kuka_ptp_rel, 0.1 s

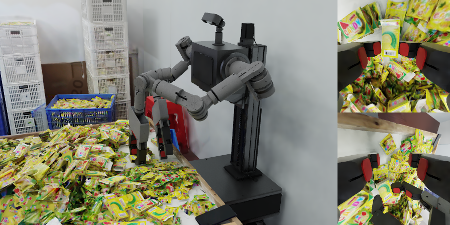R joints 149 -103 -134 -80 -127 -92 70, 360 150 56, 6 60 -80, 5 80 60, 106. L joints -147 -98 144 -63 -46 95 124, 509 121 32, 1 -18 -98, 1 98 -18, 29. Camera 903 1675 883, -32 -88 -34, -94 34 0

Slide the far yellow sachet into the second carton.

R: PTP_REL {A1 0.96, A2 -0.35, A3 0.42, A4 1.27, A5 0.40, A6 -0.01, A7 0.07}
R: GRIP(105.7)
L: GRIP(18.8)
